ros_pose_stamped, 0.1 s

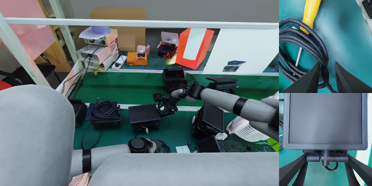R 485 -72 127, -8 49 -87, 99 14 -1, 59. L 276 -17 34, 0 -19 -98, -82 56 -10, 25. Base. Camera 64 59 713, 70 -1 -72, -1 -100 1
right_pose: {position: {x: 0.4845, y: -0.0724, z: 0.1271}, orientation: {x: -0.636, y: -0.728, z: -0.163, w: 0.196}}
right_gripper: {position: 0.0589}
left_pose: {position: {x: 0.2755, y: -0.0170, z: 0.0343}, orientation: {x: 0.460, y: -0.883, z: 0.083, w: 0.045}}
left_gripper: {position: 0.0247}
base: {forward: 0.0000, left: 0.0000, turn_left: 0.000}

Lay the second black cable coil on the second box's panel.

right_pose: {position: {x: 0.4846, y: -0.0724, z: 0.1271}, orientation: {x: -0.636, y: -0.728, z: -0.164, w: 0.196}}
right_gripper: {position: 0.0181}
left_pose: {position: {x: 0.2764, y: -0.0169, z: 0.0346}, orientation: {x: 0.460, y: -0.883, z: 0.084, w: 0.044}}
left_gripper: {position: 0.0000}
